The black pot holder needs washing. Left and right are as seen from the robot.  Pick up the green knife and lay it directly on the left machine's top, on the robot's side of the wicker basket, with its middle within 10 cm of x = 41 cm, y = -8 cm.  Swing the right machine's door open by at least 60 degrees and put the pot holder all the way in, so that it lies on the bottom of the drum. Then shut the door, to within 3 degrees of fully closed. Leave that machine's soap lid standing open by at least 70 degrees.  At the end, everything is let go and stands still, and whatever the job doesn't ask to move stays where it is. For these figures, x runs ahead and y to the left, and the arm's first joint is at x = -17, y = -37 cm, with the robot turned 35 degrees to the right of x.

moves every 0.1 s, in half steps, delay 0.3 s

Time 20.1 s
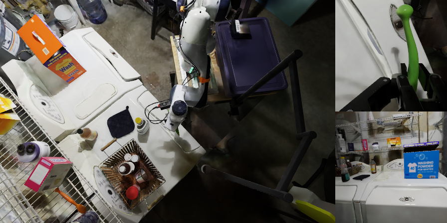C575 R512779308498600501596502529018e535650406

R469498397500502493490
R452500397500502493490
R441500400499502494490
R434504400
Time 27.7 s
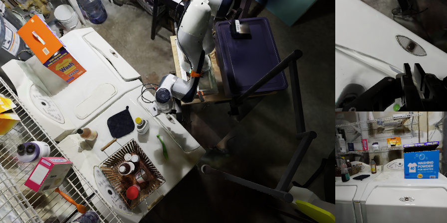C575 R497777326503600503595498470008e541648414

R430488560496516507500
R442488548496514507500
R440488549496514507500
R438490551496516507500
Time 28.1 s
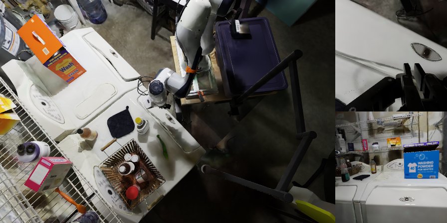C575 R489776335503600502593498462008e543647417

R429490559496518507500
R441490547496514507500
R438492548496512507492
R434492550496512507492
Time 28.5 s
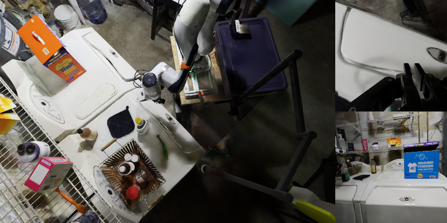C575 R480776345503600502588498453008e544647419

R427494557497512505494
R436494547497508505500
R433494547498506506500
R430496550498504506500
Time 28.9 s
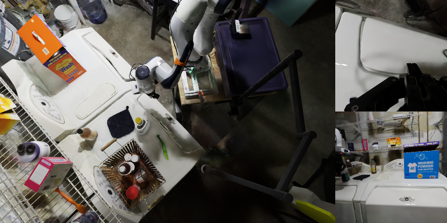C575 R473776352503600501585498448000e544647421

R422498557500504507500
R431498548500502507500
R425500549500502507500
R420502550500502507500
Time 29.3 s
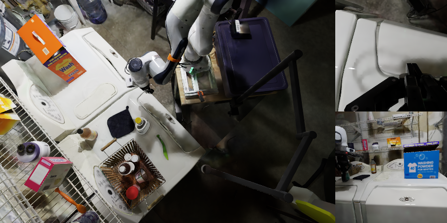C575 R465775360504600500582497443000e543647422

R411504557502504508500
R420504546503502507500
R416506545503502507500
R410506547503502507500
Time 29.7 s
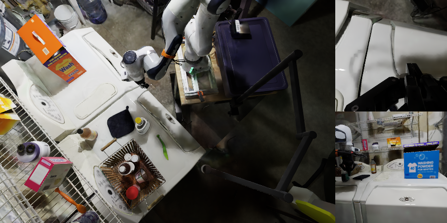C575 R458775369503600499581497441000e542647423

R403508554503502507500
R414508544
R412508548502502504500
R408508550
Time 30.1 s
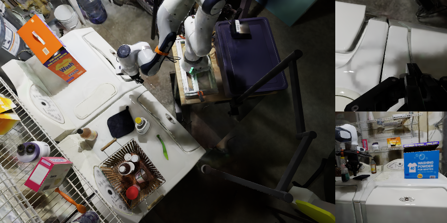C575 R448776378503600499578497438000e537647423

R401508557504502505500
R413508549504502505500
R414508551504502505500
R410510554504502505500
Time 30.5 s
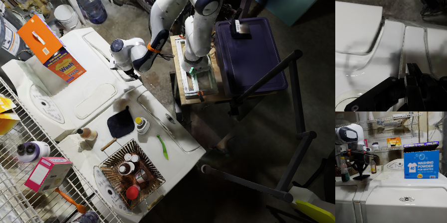C575 R441776385503600498577497436000e533647423

R403508561504502505500
R416508553505500503500
R414510556505502503500
R412510558505502503500
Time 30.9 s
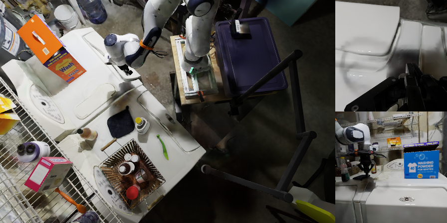C575 R432777393502600498575497434000e527648423

R405510565506502502500
R419508555506500502500
R417510558506502502500
R415510561506502502500
